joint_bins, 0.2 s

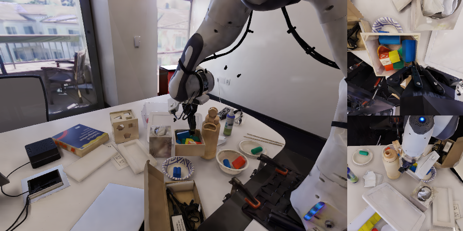R joints 27 36 -28 -123 18 147 114, 531 -43 159, -11 -9 -99, 79 -62 -3, 5. Camera 36 535 641, 66 -59 -46, -66 -75 4

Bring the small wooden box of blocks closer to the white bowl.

138 121 128 115 125 136 131 1
